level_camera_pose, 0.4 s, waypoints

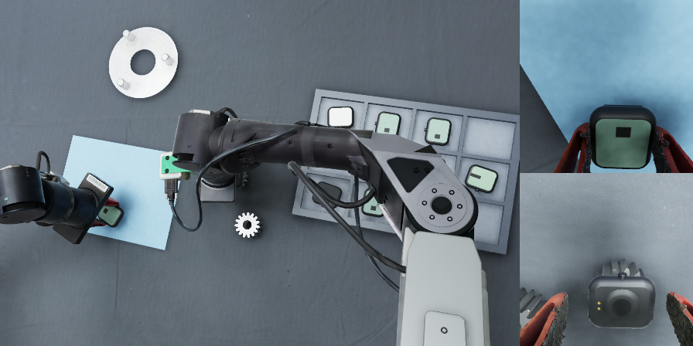R -223 798 125, -15 99 -1, 1 1 100, 58. L -447 825 68, 1 100 -1, 54 0 84, 36. Camera 852, -21 97 15, 98 21 0
R444700281485599499501501600058 L388706267501600499554500584036

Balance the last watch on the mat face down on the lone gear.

R450688283451585482486513598059 L398695271528595489572487568024
